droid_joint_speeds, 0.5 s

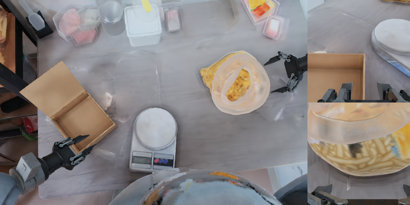R joints -127 -24 49 71 53 31 -56, 392 -427 37, 1 56 -83, 100 -3 -1, 103. L joints 145 -27 -74 -129 -37 4 30, 251 218 80, 42 -64 -64, -83 -55 1, 38. Camera 107 31 929, 28 -4 -96, -14 -99 0

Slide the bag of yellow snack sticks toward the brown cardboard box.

[-0.03, -0.08, 0.03, 0.07, 0.01, -0.06, 0.05, 0.00, -0.03, 0.10, 0.15, 0.05, 0.02, -0.06, -0.12, 0.62]
